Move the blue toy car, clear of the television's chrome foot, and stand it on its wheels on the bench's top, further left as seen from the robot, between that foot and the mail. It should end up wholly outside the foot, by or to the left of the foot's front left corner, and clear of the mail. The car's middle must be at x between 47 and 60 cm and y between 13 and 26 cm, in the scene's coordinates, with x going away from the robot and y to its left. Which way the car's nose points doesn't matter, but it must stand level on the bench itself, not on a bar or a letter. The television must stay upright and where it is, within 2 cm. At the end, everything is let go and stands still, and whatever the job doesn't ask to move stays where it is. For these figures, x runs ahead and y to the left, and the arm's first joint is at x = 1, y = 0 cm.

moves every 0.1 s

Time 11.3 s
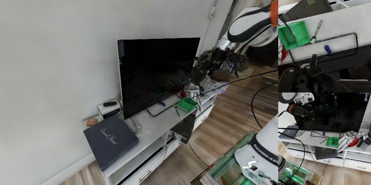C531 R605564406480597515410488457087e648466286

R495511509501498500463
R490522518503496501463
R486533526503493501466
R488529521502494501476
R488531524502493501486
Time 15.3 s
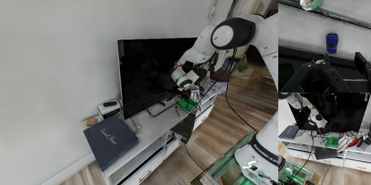C531 R575645454464590525442499419050e596499368

R493511512502499502500
R494510511502499502500
R495507511502499502500
R496505510502499502500
R496502509502499502500
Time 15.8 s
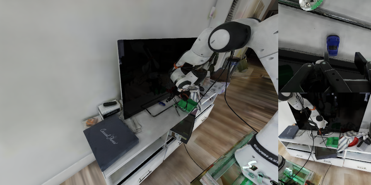C531 R574648455464590525442499419050e595502369

R496501508502499502500
R496501508502499502500
R496501508502499502500
R497501507
R498501504
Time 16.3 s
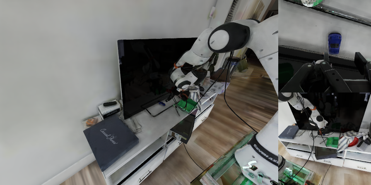C531 R573648457462589527442500418050e596503370

R499501502
hold
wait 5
R497510504
R493521508
R490530511500499500500
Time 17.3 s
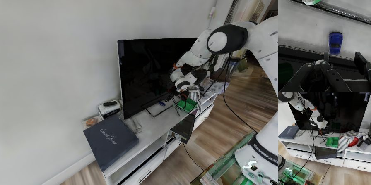C531 R572650458461588527443500418050e596505371

R489537513
R491537512
R492534512
R494527511
R495520510
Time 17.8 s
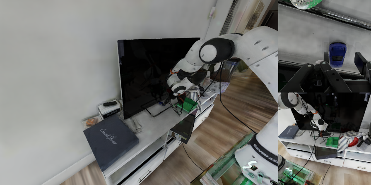C531 R569662460461589525444499417050e593516375

R497513509
R498508508
R499504506
R500502505
R500501503
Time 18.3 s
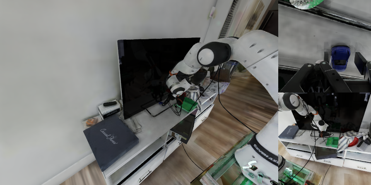C531 R568665462461588526444499417050e593519376

R500500503
R500500502
R501500502
R501501501501500499460
R501501501501500499460
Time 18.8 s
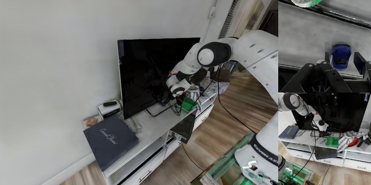C531 R568664462461588526444499417047e593519376

R501501500500500499460
R501500500500500499463
R501500500500500500469
R501500500500500500469
R501500500500500500469
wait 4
R503499496
R506497492
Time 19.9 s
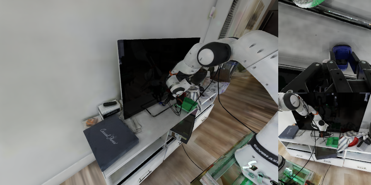C531 R568665462461588527444500417030e593519376

R510495485
R514492478
R516486468
R516480460
R510469457
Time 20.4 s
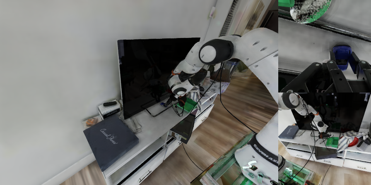C531 R572664457462588527443501418030e594516376

R503459457
R499462468
R499469476
R500478482
R501486485
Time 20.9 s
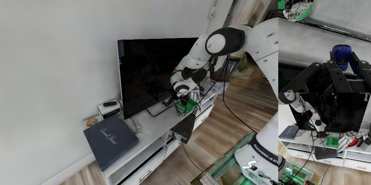C531 R572656451461588527444501417030e596507372

R501490487
R500491489
R499491491
R499492494
R500494498
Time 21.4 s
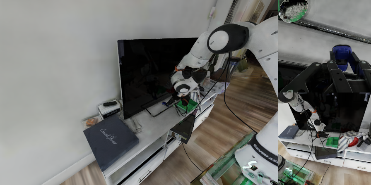C531 R572654448461588526444500417030e596504371

R501497500
R502500502
R501502502
R500503501
R499503501
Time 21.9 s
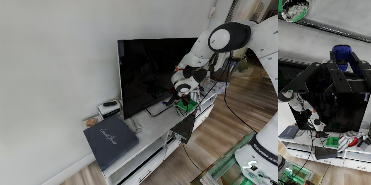C531 R573653448461588527444500417030e596503370

R498503501
R499503501
R499503501
R500503501
R500503501
R500503501
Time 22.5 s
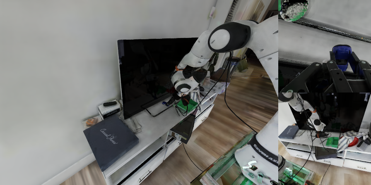C531 R572654447461588526444500417030e596503370

R500503501
R500502502
R499501502
R499500503
R499500503
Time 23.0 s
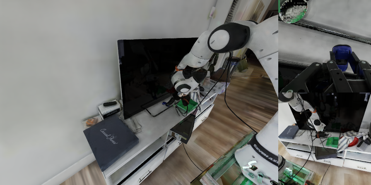C531 R572654447461588526444500417030e596503370

R499500503
R500500502
hold
hold
hold
R490500488
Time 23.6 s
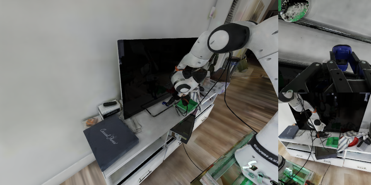C531 R572654448461588526444500417030e595504370

R481499477
R475498468
R472498460
R473496456
R474493454
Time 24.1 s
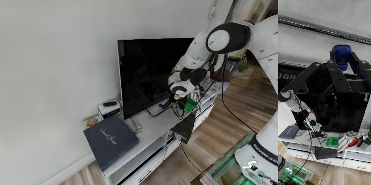C531 R561656438460588527443499418030e590504366

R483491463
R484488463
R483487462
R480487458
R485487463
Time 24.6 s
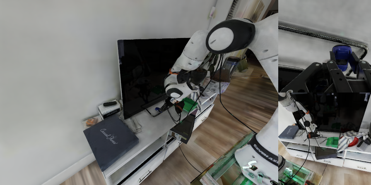C531 R551656427460587527443499418030e584502361

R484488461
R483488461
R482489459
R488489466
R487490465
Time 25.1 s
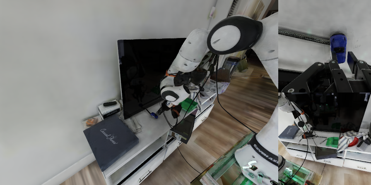C531 R541656414459587527443499417020e579501353

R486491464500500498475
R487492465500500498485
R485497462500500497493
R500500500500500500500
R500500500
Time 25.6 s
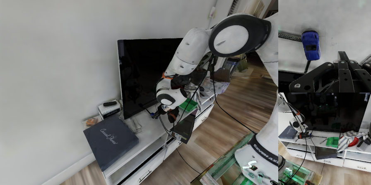C531 R533656405459587527444499417000e574501347

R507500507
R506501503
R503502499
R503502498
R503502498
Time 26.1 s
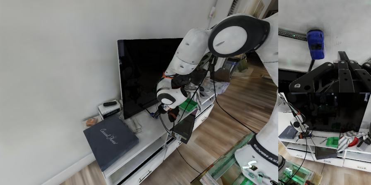C531 R534655407459587528443500418000e574501347

R505496502499500499540
R507491507500499498540
R511490513501498497540
R512489516501498496540
R513489516501499496536
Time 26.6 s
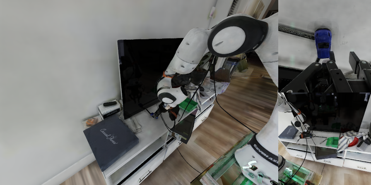C531 R536655410460587528446502416031e575501348

R511489514500500496527
R510491510500500497517
R509493508500500497507
R508494506
R508495506500500497500
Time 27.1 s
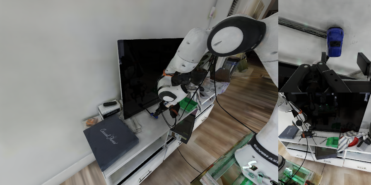C531 R539654415461588529447504415058e576501350

R509495507500500497500
R507496505
R506496503
R505496502
R504497501
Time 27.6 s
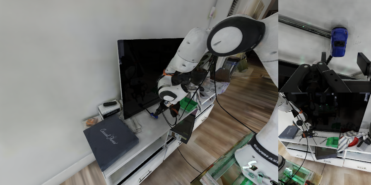C531 R540654416462588529448505415058e576501350

R504497500
R504497500
R503497500
R501497500
R500497499
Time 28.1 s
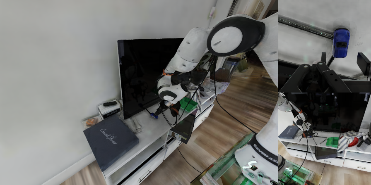C531 R541653417464589529447506415058e576501350

R499497498
R499498498
R499498498
R500498499
hold
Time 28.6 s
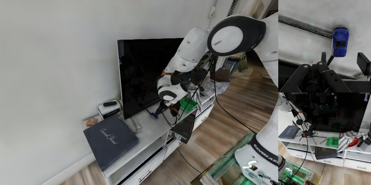C531 R540653417464589529447506415058e576501350

hold
hold
R501500498
R501500498
R501500498
R501500498
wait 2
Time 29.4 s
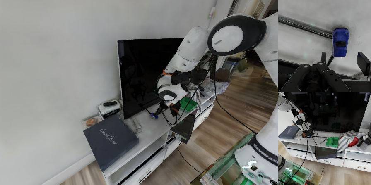C531 R541653417464589529447506415058e576501351

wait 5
R497509501
R495517503
R493524504500499501500
R492530506
R492531508
R492529510
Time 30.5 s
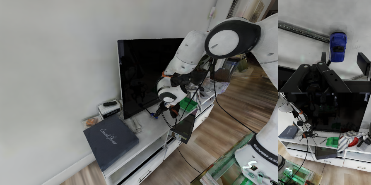C531 R540657415463589527448504415058e575503351

R493524511
R493519511
R494515510
R495512510
R496510509
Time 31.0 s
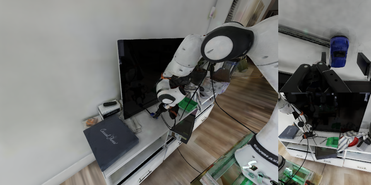C531 R539660416463589527449504414058e574507352

R496510508
R496510508
R497509507
R498508505501501500460
R499505503500501500460
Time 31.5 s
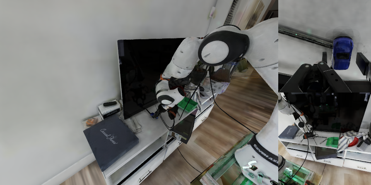C531 R538662418463588528448505415055e572509352

R499501501500500500460
R500499500500500500460
R500497500500500500465
R501497500500500500469
R501497499500500500469
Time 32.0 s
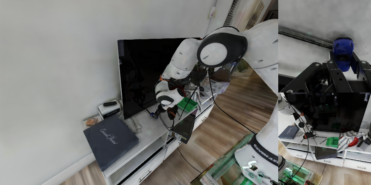C531 R538663419463588528448505415031e572510352

R501497499500500500469
R500497499
R500497499
R500497499
R500497499
R500490499
R501484499
R501476494
R502472489
R503477488
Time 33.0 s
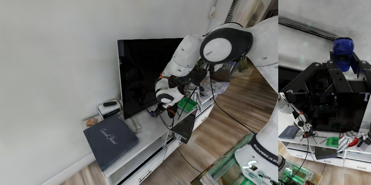C531 R537658419462588529447505415031e573507351

R504484489
R505492491
R506497493
R506499494
R505499496
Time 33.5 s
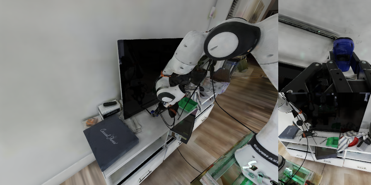C531 R537656417463588529447505415031e574504350

R502498497
R500498499
R499498499
hold
hold
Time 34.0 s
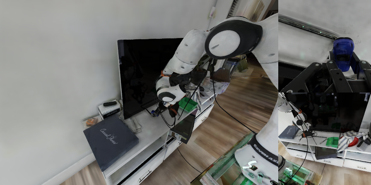C531 R538655416463588528448505415031e574503350

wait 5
R493502490497500497490
R487503480494500495490
R479504471492500493490
R474505469491501492490
R476510474491502493490
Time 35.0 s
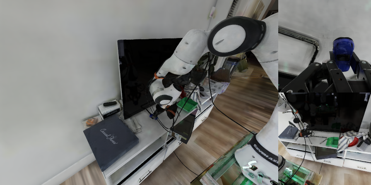C531 R533656405471594520450502414031e575503351

R479515480492502494490
R486523491494503497490
R492532498495503498490
R498536502497503499490
R499535502498503499490e488529506
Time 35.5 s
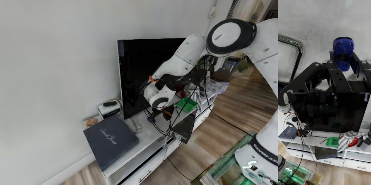C531 R529659400476596514449500414031e580508361

R497528501
R494521501
R493516502
R494513503
R496512503
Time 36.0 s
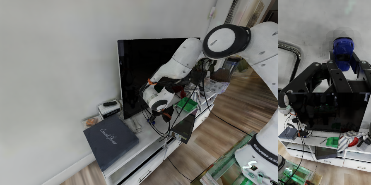C531 R529662400477596514449501414031e578511361

R497512503
R497512502499502501527
R497511501499501501527
R497509500499500501527
R498505500500500501520
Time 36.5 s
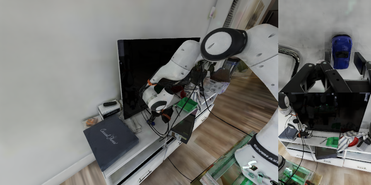C531 R528665400476596514447499415052e577513361

R499502501500499500510
Re500499499
R500497500e502498500
R502498499
R504498495
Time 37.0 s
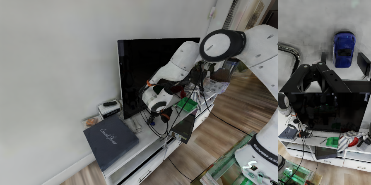C531 R527666402475596514448499415058e576514360

R505498495
R504497496
R503496498
R502496500
R503483500
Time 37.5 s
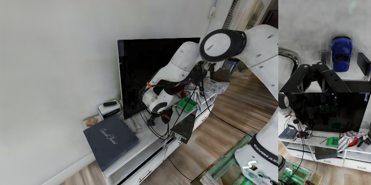C531 R528666400477596514448499415058e577513361

R504471499
R509453494500500501529
R514441490500500501529
R518436488500499501526
R519435487500498501516
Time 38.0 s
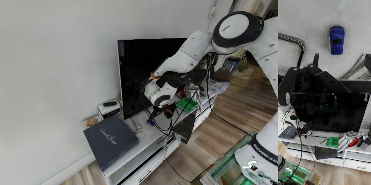C531 R531650398476596515446500416083e587503364

R515455489499498500507
R511475492
R506492494e505492497
R503502494e498498496
R500504495
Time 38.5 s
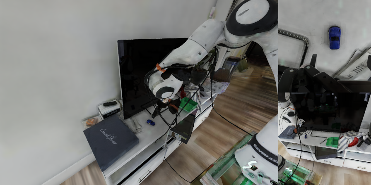C531 R535640396477596514446499416087e595496364

R497503499
R494501502
R494500503
R495499504
R497499503
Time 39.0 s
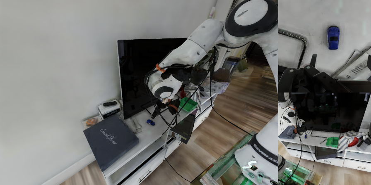C531 R534641396476596514447499415087e594496363

hold
hold
hold
hold
hold
